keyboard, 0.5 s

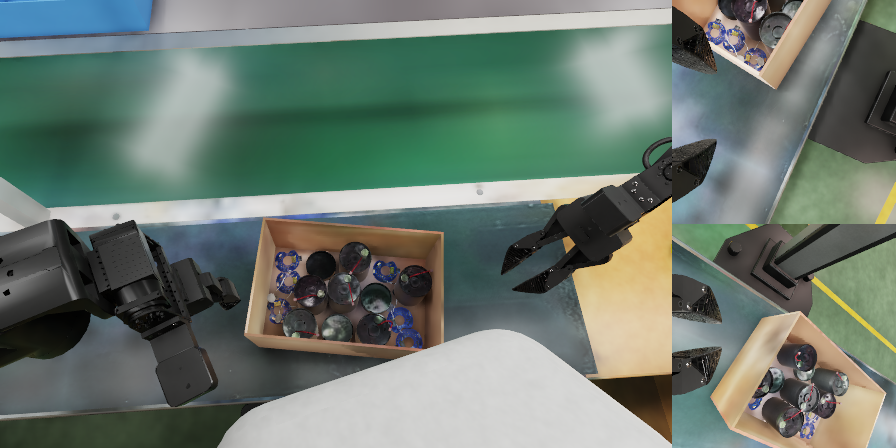R 271 666 181, -53 80 -29, -48 0 88, 23. L -195 667 123, 0 100 0, -90 0 -45, 65. Camera 861, 0 93 38, 100 0 0

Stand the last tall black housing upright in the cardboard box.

R> x1 L> a19 f1 s1 q4 x1
